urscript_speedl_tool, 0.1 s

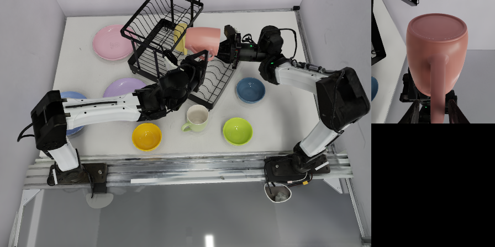R 70 723 571, -100 1 9, 0 -100 9, 5. L 45 681 509, 51 10 85, 8 -99 7, 37. Camera 1009, -1 92 40, 100 2 0

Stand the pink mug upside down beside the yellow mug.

speedl(in_tool([0.000, 0.000, 0.000, 0.00, 0.00, 0.00]), a=5) # right
rq_move(255) # right
speedl(in_tool([0.000, -0.005, 0.002, 0.04, -0.01, 0.02]), a=5) # left
rq_move(192) # left
